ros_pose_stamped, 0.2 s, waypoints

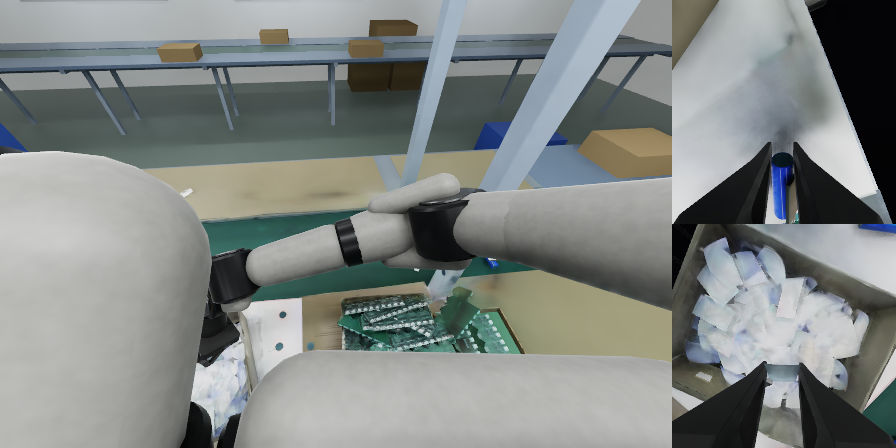R 213 308 100, -30 28 -91, 68 73 0, 28. L 71 483 24, -3 -9 -100, -93 35 -1, 19. Base. Camera 66 62 612, 70 1 -72, 2 -100 0
right_pose: {position: {x: 0.2131, y: 0.3080, z: 0.0995}, orientation: {x: -0.360, y: -0.909, z: -0.076, w: 0.194}}
right_gripper: {position: 0.0279}
left_pose: {position: {x: 0.0714, y: 0.4828, z: 0.0244}, orientation: {x: 0.567, y: -0.822, z: 0.029, w: 0.036}}
left_gripper: {position: 0.0187}
base: {forward: 0.0000, left: 0.0000, turn_left: 0.000}

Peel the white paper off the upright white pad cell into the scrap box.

right_pose: {position: {x: 0.2132, y: 0.3079, z: 0.0995}, orientation: {x: -0.360, y: -0.909, z: -0.076, w: 0.194}}
right_gripper: {position: 0.0242}
left_pose: {position: {x: 0.0705, y: 0.4838, z: 0.0237}, orientation: {x: 0.567, y: -0.822, z: 0.029, w: 0.036}}
left_gripper: {position: 0.0000}
